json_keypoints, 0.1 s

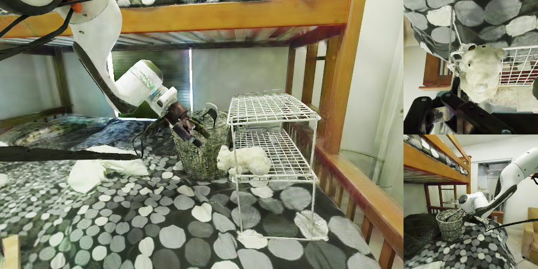R 664 94 249, 42 -63 -66, 83 55 0, 88. Camera 219 -484 505, 57 76 -30, 80 -60 -1
{"arm": {"points": [614.5, 169.6, 327.7, 619.2, 64.3, 248.8, 709.4, 124.2, 248.6]}}

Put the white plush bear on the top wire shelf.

{"arm": {"points": [617.1, 169.3, 329.3, 622.3, 62.5, 252.5, 712.8, 121.8, 252.4]}}
